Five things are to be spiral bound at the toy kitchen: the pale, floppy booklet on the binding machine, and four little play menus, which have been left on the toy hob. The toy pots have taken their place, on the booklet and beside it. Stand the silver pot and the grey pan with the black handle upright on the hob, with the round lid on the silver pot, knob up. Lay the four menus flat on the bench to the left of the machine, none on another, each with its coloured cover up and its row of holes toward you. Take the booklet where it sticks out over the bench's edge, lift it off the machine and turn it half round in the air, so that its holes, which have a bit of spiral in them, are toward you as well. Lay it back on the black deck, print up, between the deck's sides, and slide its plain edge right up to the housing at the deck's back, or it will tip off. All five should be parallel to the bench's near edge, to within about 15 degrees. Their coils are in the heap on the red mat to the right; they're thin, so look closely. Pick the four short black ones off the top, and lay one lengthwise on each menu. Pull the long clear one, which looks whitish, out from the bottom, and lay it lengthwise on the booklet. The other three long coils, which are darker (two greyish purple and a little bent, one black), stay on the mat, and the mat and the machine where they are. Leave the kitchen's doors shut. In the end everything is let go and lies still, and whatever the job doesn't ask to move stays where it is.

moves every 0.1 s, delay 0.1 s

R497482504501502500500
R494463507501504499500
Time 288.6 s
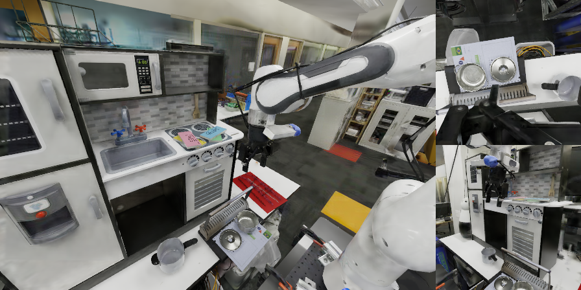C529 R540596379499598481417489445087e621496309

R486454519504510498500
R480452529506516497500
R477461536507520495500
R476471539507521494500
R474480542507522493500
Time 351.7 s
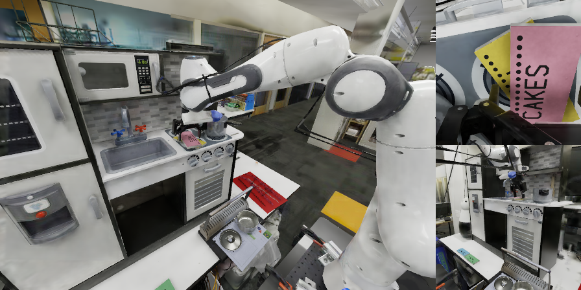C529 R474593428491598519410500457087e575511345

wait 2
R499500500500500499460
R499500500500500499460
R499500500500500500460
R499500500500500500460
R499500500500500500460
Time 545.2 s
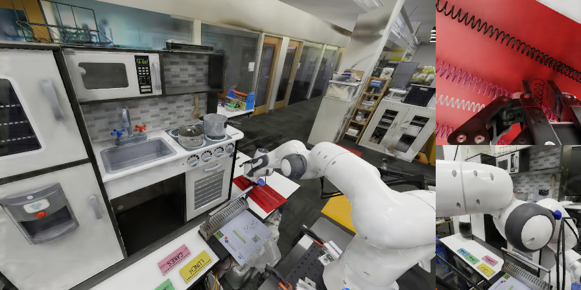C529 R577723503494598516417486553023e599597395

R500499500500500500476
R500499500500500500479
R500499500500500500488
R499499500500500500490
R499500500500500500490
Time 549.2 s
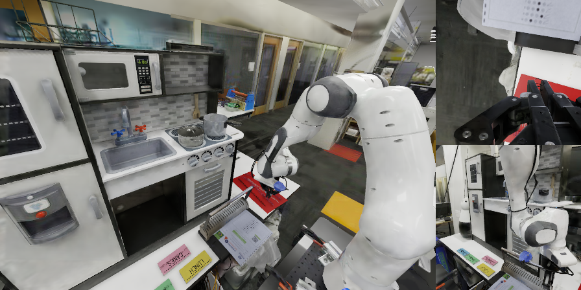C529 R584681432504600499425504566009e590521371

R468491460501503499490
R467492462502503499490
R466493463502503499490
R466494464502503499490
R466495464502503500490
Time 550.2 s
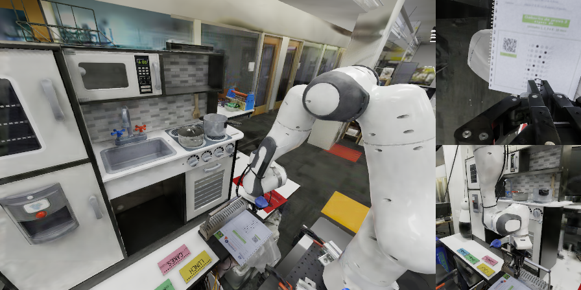C529 R558681405508600496427509568009e576517357

R465497466503503501490
R464498467503503501490
R464498467503503501490
R464499466503503501490
R463501466503503501490
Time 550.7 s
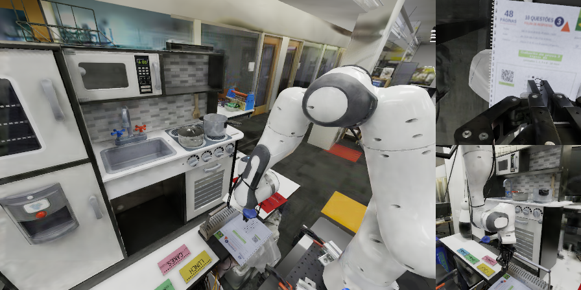C529 R546681393509600497428509569009e570517350

R463502466503503501490
R463504467502503501490
R461506468502503501490
R459508470503503501490
R457510470503503501490
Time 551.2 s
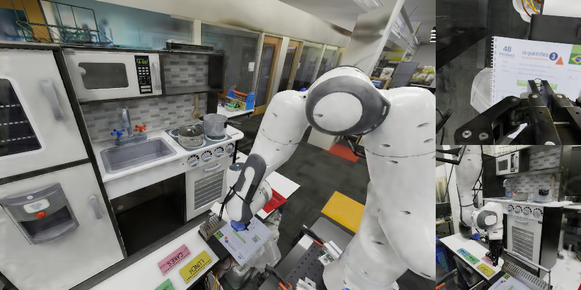C529 R534682381509600498430508571009e565518341

R456512471502503501490
R455514473502503501490
R455515475502503501490
R453517476502503500490
R452518477501503500490
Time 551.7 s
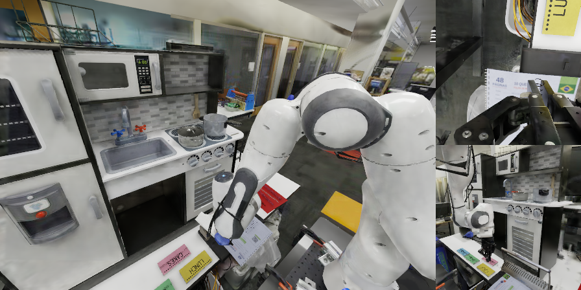C529 R518684369508600501431505572009e557522334

R452519478501503500490
R452521481501503500490
R452522482501503499490
R452523483502503499490
R451524484502503500490
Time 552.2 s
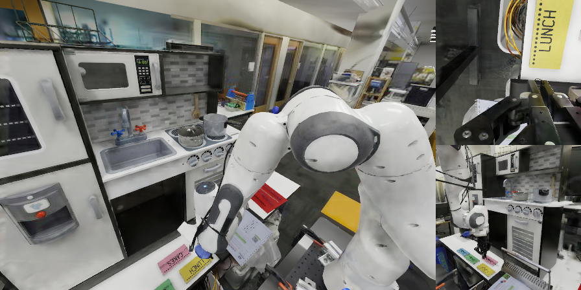C529 R502690362508600502432504573009e550529328

R451526485502503500490
R453526486502503500490
R454529488502503499490
R454531490503503499490
R455531491503503499490
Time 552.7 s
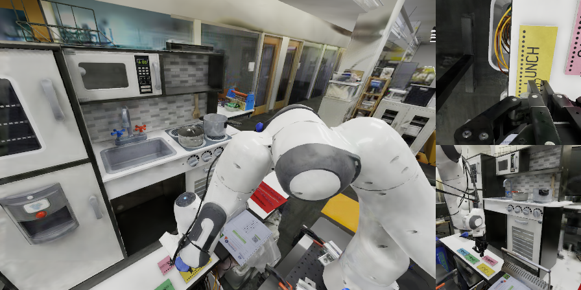C529 R488696357507600503433502574009e543538324

R460537491503503500490
R464540492503503500490
R475533495502502500490
R486533496
R495531497
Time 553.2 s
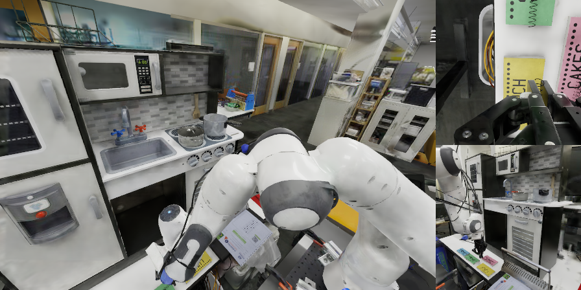C529 R476707354507600506434501575009e537552321

R499529497
R499526496
R497522495
R495519494
R494516494501502502490
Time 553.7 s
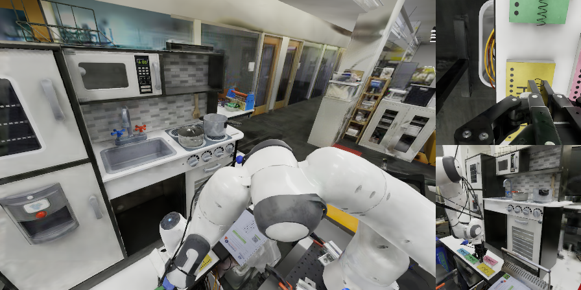C529 R478716354510599506433502575009e535560320

R494514494501502502490
R495514494500502502490
R496514495500502503490
R496513495500502503490
R495511495500502503490
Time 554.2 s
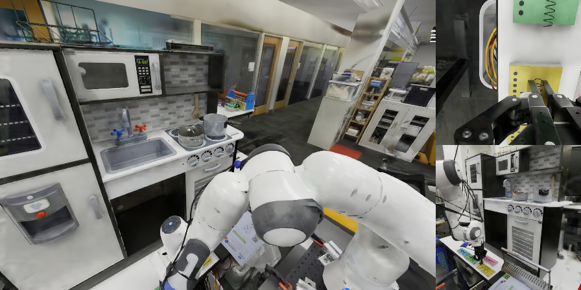C529 R479720353510599507434502575009e534562320

R494508495500502502490
R493506495500502502490
R493505495500502502490
R493505495500502502490
R494505495500502502490
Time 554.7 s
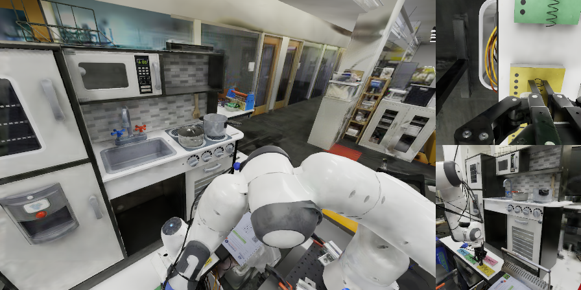C529 R479721353510599507434502575009e534564320

R495504496
R496503498
R498502500
hold
hold
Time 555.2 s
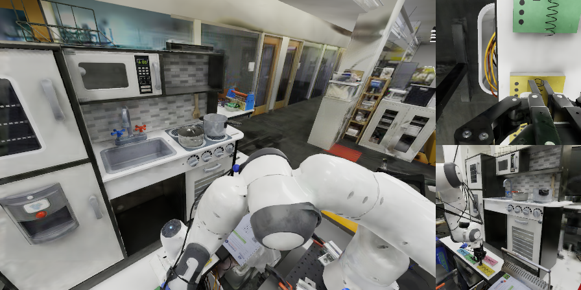C529 R477722352509599507435500576009e534565320

hold
hold
hold
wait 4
R500499500500500500518
R500498500500500500518
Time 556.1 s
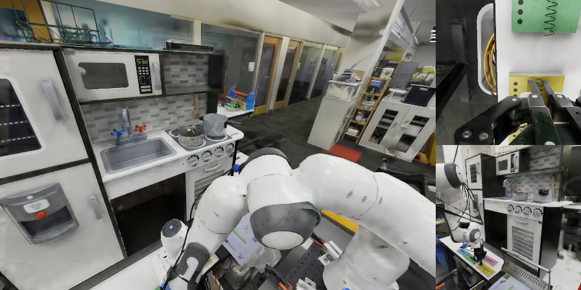C529 R477722352508599507435500576009e534565320

R500498500500500500517
R500498500500500500510
R503483500
R505467501499499500500
R521459506498495499500
